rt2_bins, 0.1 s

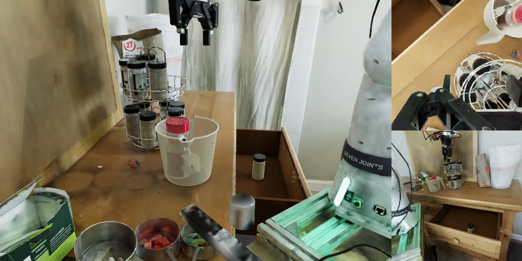R 376 203 270, -13 8 -99, -12 99 9, 72. Camera -244 639 348, 76 -53 -38, -58 -82 0

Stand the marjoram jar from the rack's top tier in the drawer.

0 128 146 129 126 123 133 45
